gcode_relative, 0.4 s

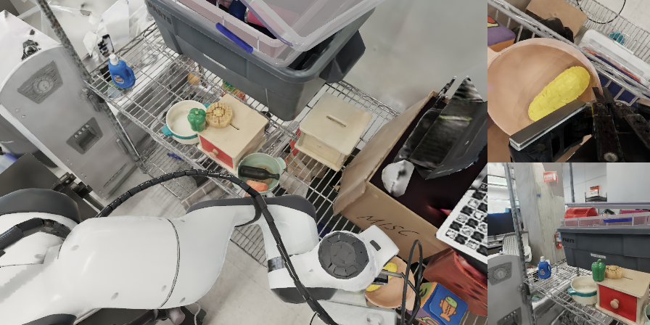R 631 -570 57, 27 -23 -94, -46 82 -34, 4. Camera 365 -455 891, 34 30 -89, 64 -77 -1

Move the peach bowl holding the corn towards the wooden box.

G91 G1 X0.2 Y0.1 Z0.3 A0.0 B0.0 C0.0 S0.0
